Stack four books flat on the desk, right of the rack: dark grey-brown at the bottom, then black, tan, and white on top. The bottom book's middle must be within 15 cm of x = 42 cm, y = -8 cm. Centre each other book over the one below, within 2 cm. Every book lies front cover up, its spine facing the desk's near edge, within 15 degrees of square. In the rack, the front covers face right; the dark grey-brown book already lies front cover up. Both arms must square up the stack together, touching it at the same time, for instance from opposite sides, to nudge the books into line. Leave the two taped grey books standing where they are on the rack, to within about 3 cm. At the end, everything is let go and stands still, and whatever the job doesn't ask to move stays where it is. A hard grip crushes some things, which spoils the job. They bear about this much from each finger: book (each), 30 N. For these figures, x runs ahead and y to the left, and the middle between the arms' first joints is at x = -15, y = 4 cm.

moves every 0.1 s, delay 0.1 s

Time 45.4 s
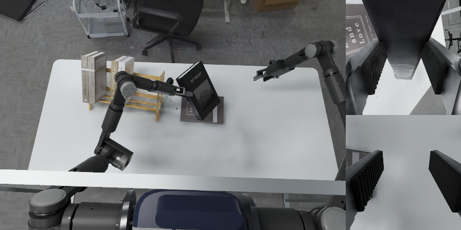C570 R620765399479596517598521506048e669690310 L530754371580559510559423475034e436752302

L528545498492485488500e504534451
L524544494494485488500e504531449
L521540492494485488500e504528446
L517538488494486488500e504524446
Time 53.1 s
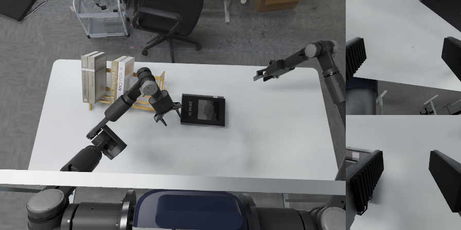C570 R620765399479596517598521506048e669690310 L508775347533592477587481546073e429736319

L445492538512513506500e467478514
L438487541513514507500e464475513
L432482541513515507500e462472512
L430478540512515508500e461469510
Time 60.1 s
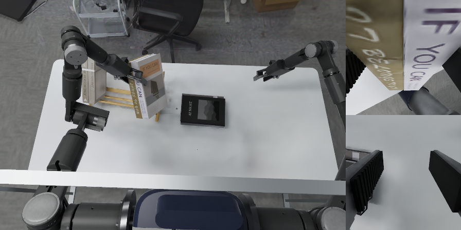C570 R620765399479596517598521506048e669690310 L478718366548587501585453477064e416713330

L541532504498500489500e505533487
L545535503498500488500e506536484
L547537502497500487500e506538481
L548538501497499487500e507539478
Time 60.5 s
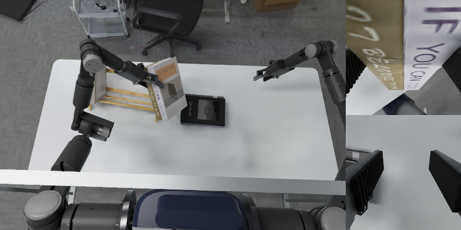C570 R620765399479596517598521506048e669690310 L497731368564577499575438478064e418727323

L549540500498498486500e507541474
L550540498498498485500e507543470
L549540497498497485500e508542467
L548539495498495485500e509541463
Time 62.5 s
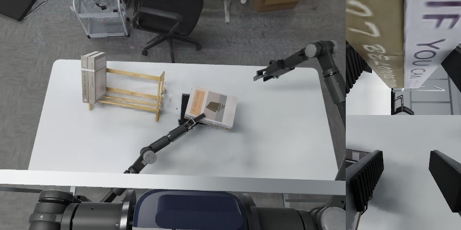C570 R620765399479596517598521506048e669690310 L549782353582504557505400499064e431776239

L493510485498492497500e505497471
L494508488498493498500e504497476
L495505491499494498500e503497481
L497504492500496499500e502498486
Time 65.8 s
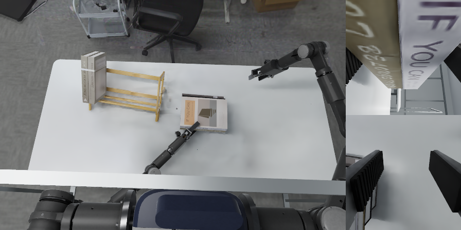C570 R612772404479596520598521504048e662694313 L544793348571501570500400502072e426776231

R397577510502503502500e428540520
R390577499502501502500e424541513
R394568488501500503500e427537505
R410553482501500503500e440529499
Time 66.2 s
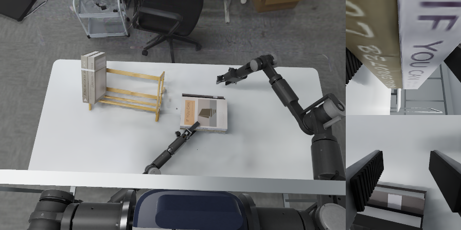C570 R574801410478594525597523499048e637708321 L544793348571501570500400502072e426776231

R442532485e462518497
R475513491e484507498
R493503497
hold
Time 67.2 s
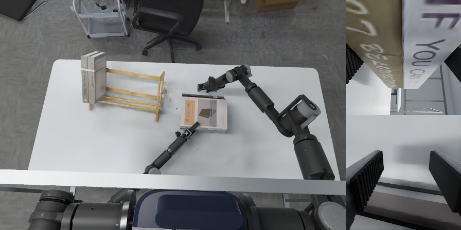C570 R554813406476594525597525500048e621715321 L544794347571501570500400502072e425776232

L502501487500503500500
L502500486500504500500
L502501486500504500500
L502501485500504500500
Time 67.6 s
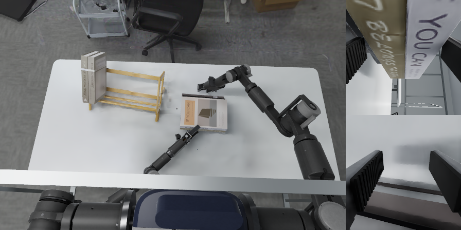C570 R554813406476594525597525500048e621715321 L545794342575502566500400502072e421776232

L502500485500505500500
L502500486500505500500
R500500497499500501500 L504506491499504505495
R500500494498500501500 L506511495498504509495
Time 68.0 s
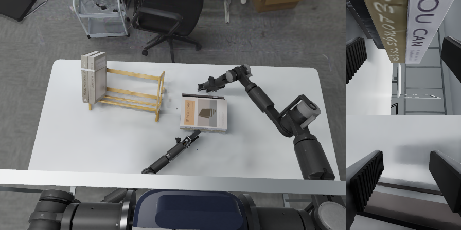C570 R554813406476594525597525500048e621715321 L546795336579503561502400502072e418776232

R501501493497500500500 L505509499497503507495e538495470
R500500493497500500500 L505510499498503508491e533495481
R500500493497500500500 L505510499498503509491
R499500493497500500500 L505509499498503508491
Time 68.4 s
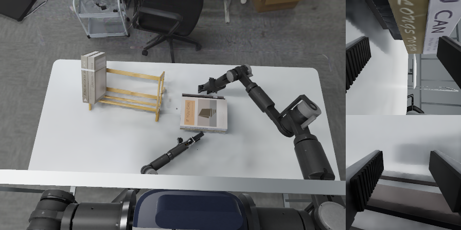C570 R555813403476595521597525499048e622715321 L549800334582515556516401504063e430775223

R499500496 L503504500499501504491e509499500
R499500495496500500500 L502500505499500501491e496502509
R499500491494500501500 L502500507500501500491
R498499494497500501500 L500500507501500500491
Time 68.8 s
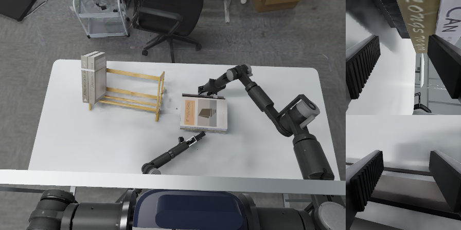C570 R554814400475596515597525497048e620715321 L550802336582521554521402506048e434774222

R499500495497500500500 L500500505501500501491
R500501493495500500500 L500500505500500500491
R498500493496500500500 L500499505500500500491e492503510
R498500494496501500500 L500500504500500500491e491503510
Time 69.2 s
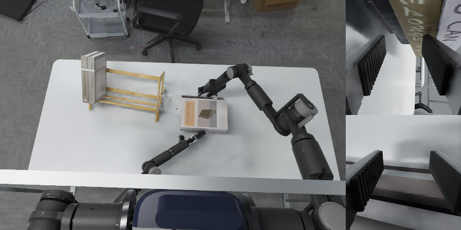C570 R554814398475596511597525496048e617714322 L550802338582521554521402505037e434775225

R499500494496500500500 L501501503501501501491
R499500494496500501500 L500500503
R499500495 L500499503
R499500496498500500500 L500500503
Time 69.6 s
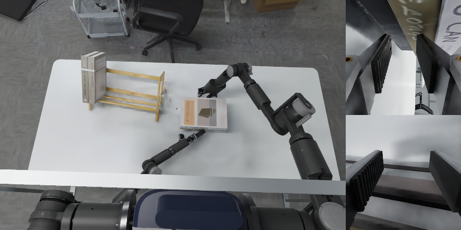C570 R554814395474597506596526494048e614713322 L550802339582521554522402504026e432775227

R499500496497500500500 L500500503e493502507
R499499496 L500500502e492502507
R499499496498500500500 L500500501
R500500497498500500500e492497501
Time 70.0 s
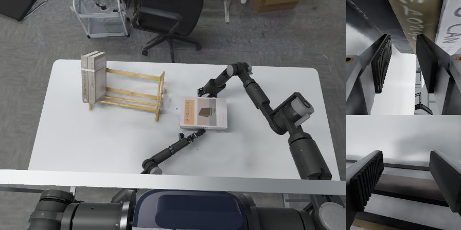C570 R553814394474597503596526493048e613712322 L550802340582521554521402505026e430776229

R499501497498500500500 L500500502
R500500498
R499500498498500500500
R500500498 L500500501
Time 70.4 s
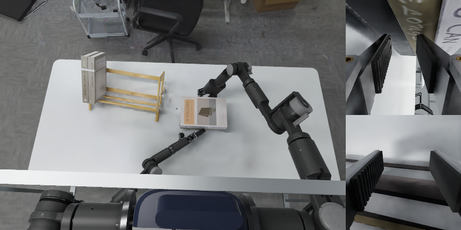C570 R554814393474597500596526493048e611711322 L550802340582521554522402505026e430776230

R498499497498501500500 Le493501506
R500500497 L500500502e493501507
R499500497499500500500
R499500498498500500500
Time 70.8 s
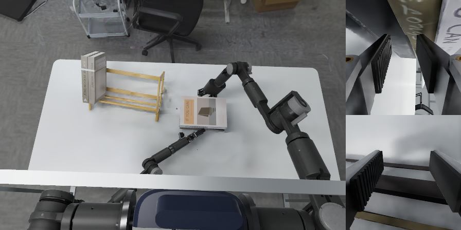C570 R553814392474597498596525492048e608710323 L550802341582521554522403504026e429776232

R499500498 L500499501
R498499497499500501500e496499500 L500499502
R500500497499500500500 L500500502
R502501499
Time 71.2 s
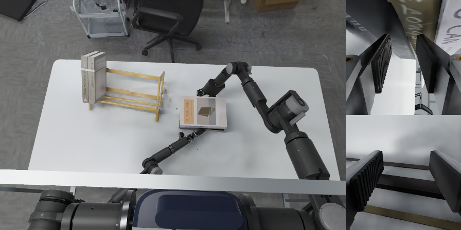C570 R552814390473596496596527491048e607709323 L550802341582521554522402505026e429776232

hold
hold
hold
hold
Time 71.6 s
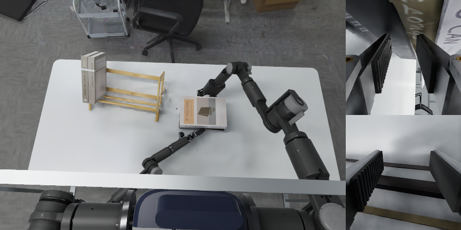C570 R553814390474596495596526491049e606708323 L550802341582521554522402505026e428776232

R501500499 L500500501
R500500498 L500500502
R501500498
R501500498 L500500502
R501501498 L500500502
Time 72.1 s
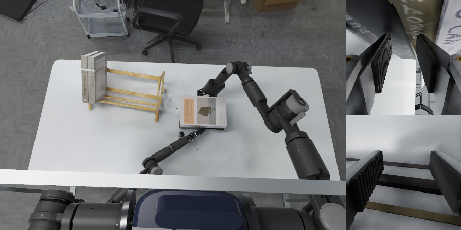C570 R553813390474596496596526491049e607709323 L550802342582521554522403505026e428776233

R500501497 L500500502
R500501497 L500500502
R500500500 L500500500
R500500500
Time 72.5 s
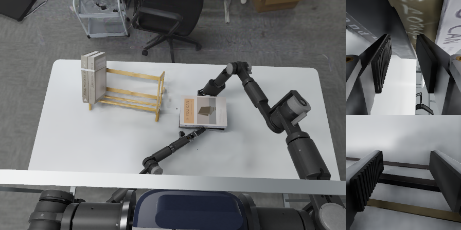C570 R553814390474597496596525491049e609710323 L551802342582521554522403504026e428776233

hold
hold
hold
hold
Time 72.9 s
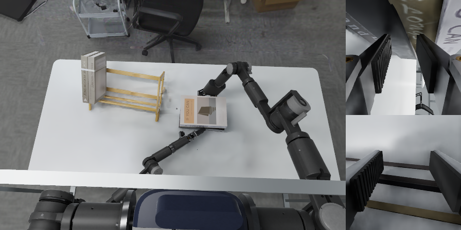C570 R553813390474597496596525491049e609709323 L551802342582521554522403504026e428776233

hold
R500499504501500500500
R500499509502500500500
R500493511503499500500
R499486511
R505470512503500500526
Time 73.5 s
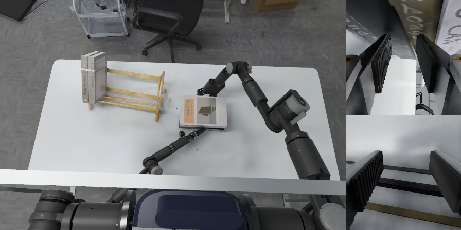C570 R553811393474597498596526492049e610707324 L551802342582521554522403504026e428776233

R510455512503500500526e529485506
R524451513503499499519
R531450513503500500505
R536454510
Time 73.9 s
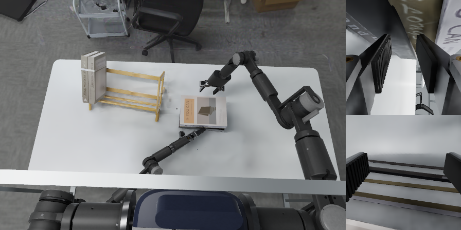C570 R558795396474597501596526493073e618702325 L551802342582521554522403504026e428776233

R539458507
R524476505
R509493504
hold
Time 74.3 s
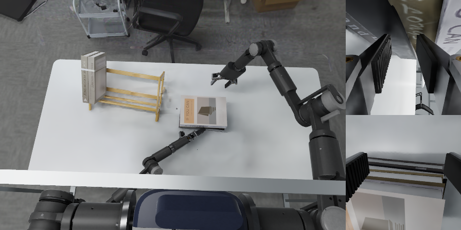C570 R570781398474597502596526493073e630696325 L551802342582521554522403504026e428776233

hold
L500500495
L500500488
L499500487
L499493485
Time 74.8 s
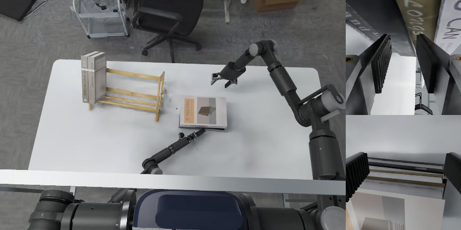C570 R570781398474597502596526493073e630696325 L550802340582521554521402505026e429776230

L499485482
L500476480500500500540
L500468481500500500540e506495476
L500479490499500499538e501498488
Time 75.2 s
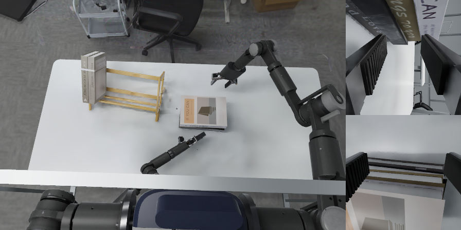C570 R570781398474597502596526493073e630696325 L549794333582521554522403504046e430775222

L500495496500500499519
L500501500500500500508
L500501499
hold
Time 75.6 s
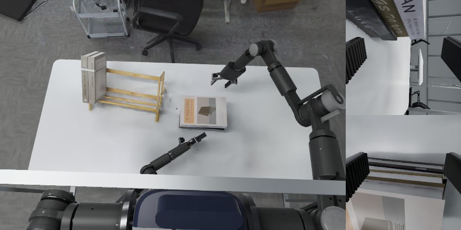C570 R570781398474597502596526493073e630696325 L550790331582520554521402505073e431774220

hold
hold
hold
hold
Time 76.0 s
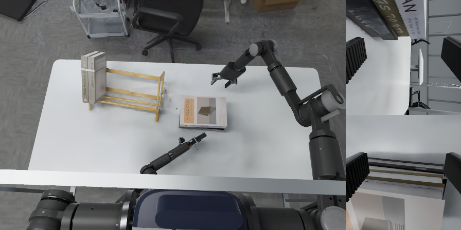C570 R570781398474597502596526493073e630696325 L550791331582521554522402505073e431774220

hold
hold
hold
hold
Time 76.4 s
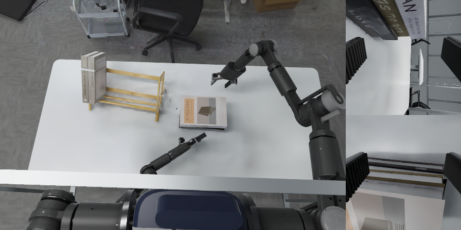C570 R570781398474597502596526493073e630696325 L550791331582521554522402505073e430774220

hold
hold
hold
hold
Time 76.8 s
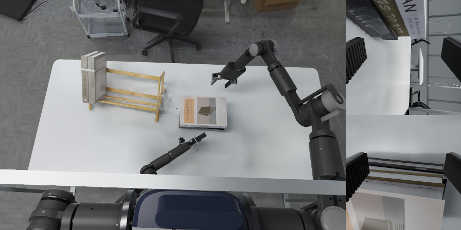C570 R570781398474597502596526493073e630696325 L550791331582521554522402505073e430774220

done
